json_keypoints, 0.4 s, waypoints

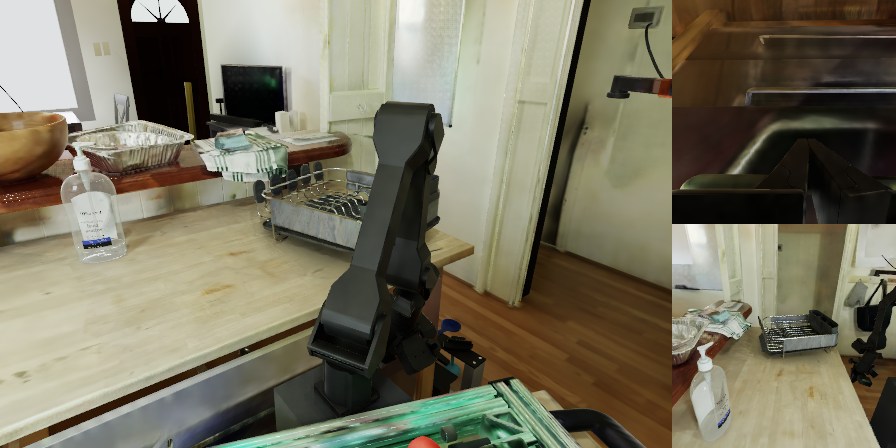R 147 -201 -125, 30 -1 -95, 1 100 0, 0. Camera -337 258 451, 75 -54 -39, -58 -81 0
{"arm": {"points": [111.8, -200.0, -10.4, 147.3, -210.6, -125.0, 147.5, -190.6, -125.1]}}

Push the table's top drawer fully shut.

{"arm": {"points": [131.4, -200.2, -12.9, 173.8, -210.7, -125.1, 173.9, -190.7, -125.1]}}
